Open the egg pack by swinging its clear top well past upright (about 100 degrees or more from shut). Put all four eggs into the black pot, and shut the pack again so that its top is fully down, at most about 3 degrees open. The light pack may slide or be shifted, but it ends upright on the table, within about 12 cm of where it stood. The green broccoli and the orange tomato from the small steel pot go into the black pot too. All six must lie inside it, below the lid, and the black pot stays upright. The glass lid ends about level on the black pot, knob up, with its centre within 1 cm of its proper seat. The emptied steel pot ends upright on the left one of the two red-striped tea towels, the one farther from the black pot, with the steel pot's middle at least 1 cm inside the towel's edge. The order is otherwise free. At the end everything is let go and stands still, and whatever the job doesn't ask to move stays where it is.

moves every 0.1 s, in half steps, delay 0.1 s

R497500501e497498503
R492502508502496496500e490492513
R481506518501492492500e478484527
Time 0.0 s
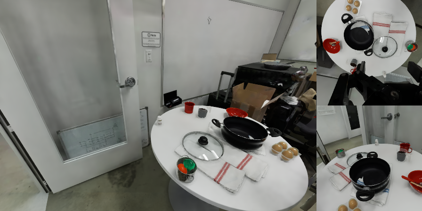C526 R634505371487597518428503431084e712427263

R465512531504484486500e460476548
R448516546507478479500e440468570
R430524559506470474500e423462591
R410536569505464472500e405462612
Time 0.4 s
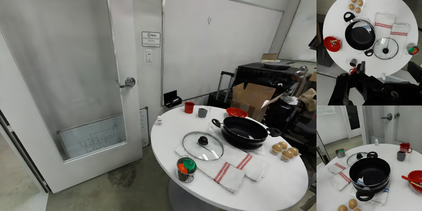C526 R629507374493598520434510426084e707425270

R391550574504458469500e389466629
R372568577504454469500e376476645
R356586574502450470500e365490656
R340606567499444471500e356508663
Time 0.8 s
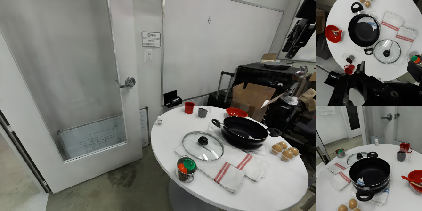C526 R614516382504597522453521414084e693421286

R327626555496442472500e350530667
R316644544495438476500e347552668
R310662529491438481500e346574665
R309678511489438485500e349596658
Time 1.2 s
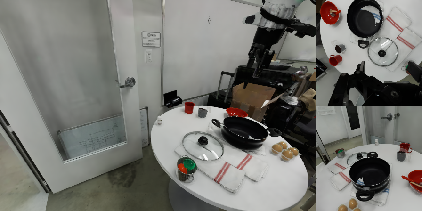C526 R590536386510597522484524404084e673426307

R313690495488438488500e355616649
R318698478483440493500e364634638
R328702465482444497500e375648623
R340700452480448500500e385660608
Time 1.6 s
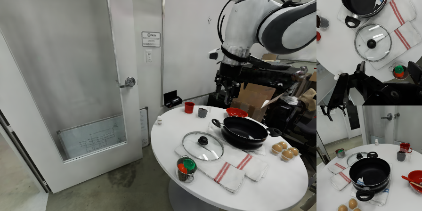C526 R566565380510598518515516402084e654441326

R355696443481452503500e399666592
R368688436482458506500e412668576
R384676434482464507500e425664560
R401662437484468508500e438658545
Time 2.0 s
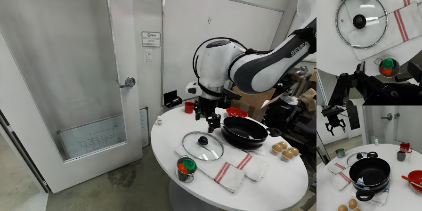C526 R549593367506599509537506407084e641462337

R416644443485472509500e451646534
R430624451487478510500e461630525
R442602458488482508500e471610516
R453578472491486507500e479588509
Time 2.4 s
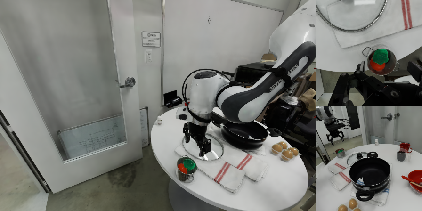C526 R540614357503600502547500412084e634479342

R463552485495490507500e485562505
R470526498500494506500e490538502
R477510503500496504500
R482500507
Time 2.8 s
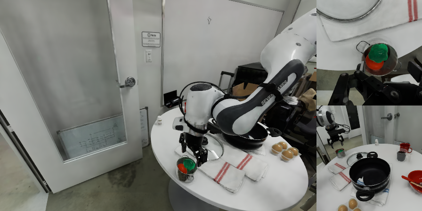C526 R537620354502600499549498413084e632487343

R486498507
R489500506
R491502505
R494504504
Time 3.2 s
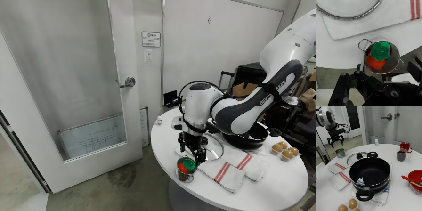C526 R536620354501600499550499413084e632488343

R497504503
R497502501
hold
hold
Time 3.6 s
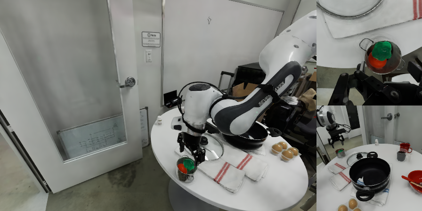C526 R535620355500600499551499414084e632489343

hold
hold
hold
R503510499500484500474
R503522497500466500474
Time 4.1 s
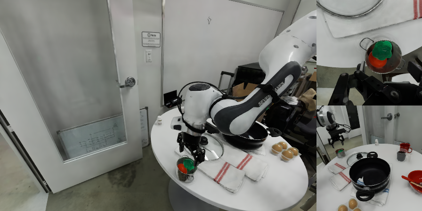C526 R535620355500600500552500415082e632490343

R502534496500464500477
R502540496500472500486
R498534499500482500495
R496530500500490500500
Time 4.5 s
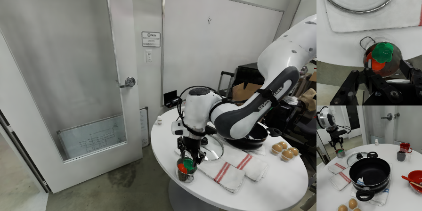C526 R536625354501600500565499424058e632492343

R493524501
R493522501
R495520502
R497522503
